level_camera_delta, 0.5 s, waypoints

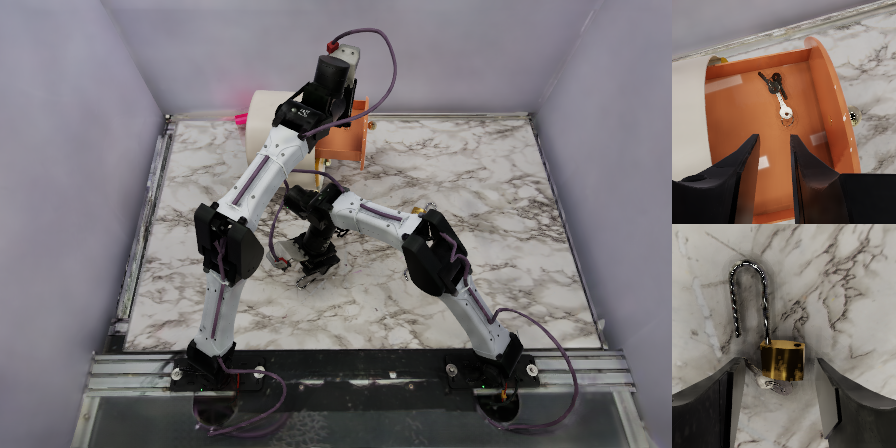R -49 944 414, -33 90 -28, -62 2 78, 53. L 14 683 684, 25 48 84, 96 0 -29, 23. Camera 962, 0 87 49, 100 0 0

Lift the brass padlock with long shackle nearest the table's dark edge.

R500510501501499501447 L500498500500500500501
